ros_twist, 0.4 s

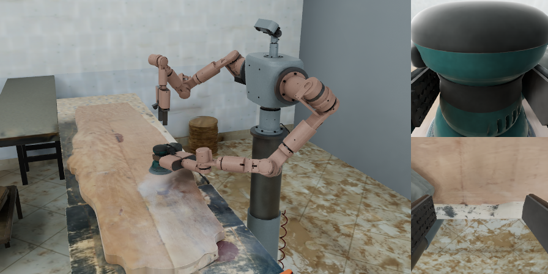R 434 -414 202, 4 0 -100, 1 -100 0, 82. L 519 -140 115, 39 -92 -10, -92 -39 0, 65. Camera 949 1673 886, -32 -88 -34, -94 34 0

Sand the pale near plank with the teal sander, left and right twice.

right_twist: {linear: {x: 0.000, y: 0.000, z: 0.000}, angular: {x: 0.00, y: 0.00, z: 0.00}}
right_gripper: {position: 0.082}
left_twist: {linear: {x: -0.001, y: -0.016, z: 0.000}, angular: {x: 0.00, y: 0.00, z: 0.00}}
left_gripper: {position: 0.024}
